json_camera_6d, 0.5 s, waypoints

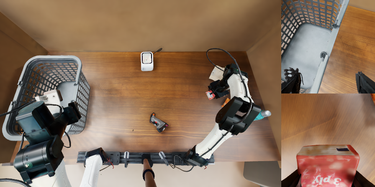R 472 4 877, 7 37 93, 37 85 -37, 50. L -297 55 538, -24 -39 89, 94 -31 12, 72. Camera 885, 0 -36 -93
{"right": {"position": [0.472, 0.004, 0.877], "rotation": [0.926, -0.369, 0.083, 0.372, 0.851, -0.370], "gripper": 0.050}, "left": {"position": [-0.297, 0.055, 0.538], "rotation": [-0.230, -0.868, -0.440, 0.943, -0.310, 0.120], "gripper": 0.072}}

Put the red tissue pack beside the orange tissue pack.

{"right": {"position": [0.508, 0.001, 0.922], "rotation": [0.957, -0.289, 0.028, 0.280, 0.890, -0.361], "gripper": 0.044}, "left": {"position": [-0.297, 0.055, 0.539], "rotation": [-0.226, -0.865, -0.447, 0.944, -0.308, 0.117], "gripper": 0.072}}
